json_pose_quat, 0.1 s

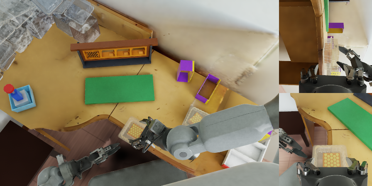R 359 -35 50, 41 41 -82, 71 -71 0, 86. L 321 47 25, 25 -97 0, 0 0 100, 70. Camera 115 8 1083, 36 -9 -93, -25 -97 0
{"right": {"position": [0.359, -0.035, 0.050], "rotation": [0.117, -0.881, -0.363, -0.280], "gripper": 0.086}, "left": {"position": [0.321, 0.047, 0.025], "rotation": [0.702, 0.702, 0.089, 0.086], "gripper": 0.070}}

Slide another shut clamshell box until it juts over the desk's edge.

{"right": {"position": [0.359, -0.034, 0.049], "gripper": 0.089}, "left": {"rotation": [0.701, 0.703, 0.088, 0.086], "gripper": 0.072}}
